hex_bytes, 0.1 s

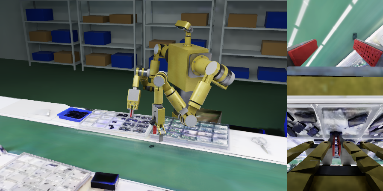R -93 829 1826, -13 87 -48, 96 0 -27, 6. L 82 757 1357, 0 100 1, -34 -1 94, 83. Camera 870, 0 34 94, 100 0 0

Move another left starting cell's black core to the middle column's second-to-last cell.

81180F7F2800800800E7B800800800800800800000
